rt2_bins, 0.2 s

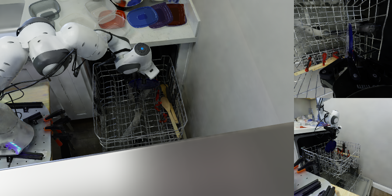R 674 217 -157, 8 26 -96, 21 94 28, 10. Camera 481 -606 903, 14 54 -83, 97 -25 0

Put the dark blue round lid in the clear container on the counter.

0 123 116 169 129 130 125 255
